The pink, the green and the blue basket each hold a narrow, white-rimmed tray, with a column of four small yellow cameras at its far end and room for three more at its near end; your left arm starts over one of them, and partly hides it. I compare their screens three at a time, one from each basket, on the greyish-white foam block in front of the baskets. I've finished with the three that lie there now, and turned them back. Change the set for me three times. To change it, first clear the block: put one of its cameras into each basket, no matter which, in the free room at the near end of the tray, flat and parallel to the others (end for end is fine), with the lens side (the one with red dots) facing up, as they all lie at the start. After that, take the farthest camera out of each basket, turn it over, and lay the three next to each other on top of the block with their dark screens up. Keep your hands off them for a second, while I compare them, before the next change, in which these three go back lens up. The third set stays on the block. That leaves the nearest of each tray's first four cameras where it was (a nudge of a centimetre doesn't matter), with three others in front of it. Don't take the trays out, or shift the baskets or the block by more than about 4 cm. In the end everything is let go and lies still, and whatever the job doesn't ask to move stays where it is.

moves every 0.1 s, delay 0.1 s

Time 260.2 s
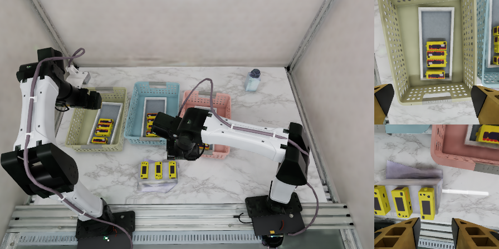C560 R498679323486599507599514501036 L412663366503595532600500491082

R518486497498496500500
R510489493498496501500
R507490493498497501500
R507490493
R506490494
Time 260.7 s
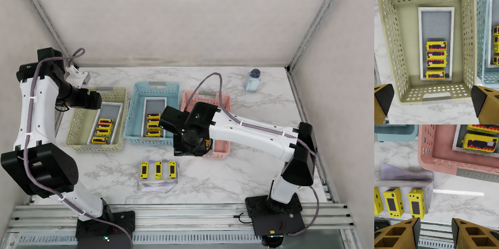C560 R502677324487599507599512503036 L412663366503595532600500491082

R505490494
R503492496
R502496498
R500499499
hold
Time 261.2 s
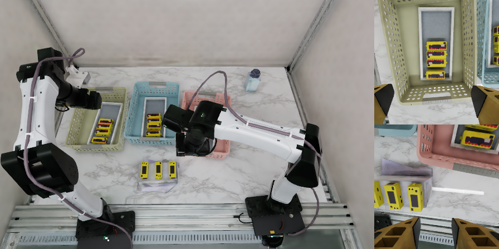C560 R504675323486599505599514505036 L412663366503595532600500491082

hold
hold
hold
hold
hold
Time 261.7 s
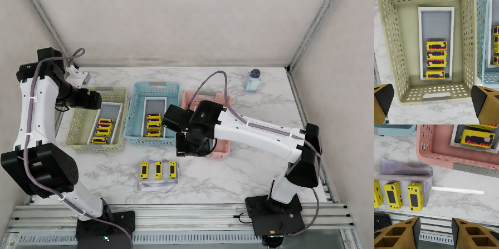C560 R504675322486599505599514505036 L412663366503595532600500491082

hold
hold
hold
hold
hold
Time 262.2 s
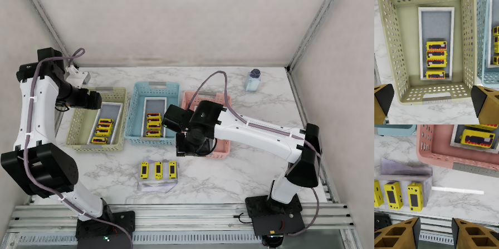C560 R504675322486599505599514505036 L412663366503595532600500491082

hold
hold
hold
hold
hold
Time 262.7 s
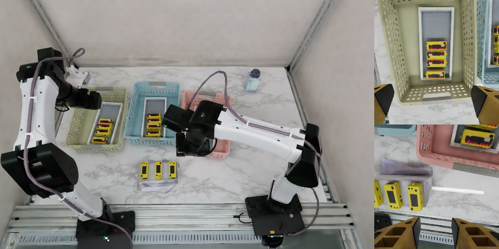C560 R504675322486599505599514505036 L412663366503595532600500491082

done
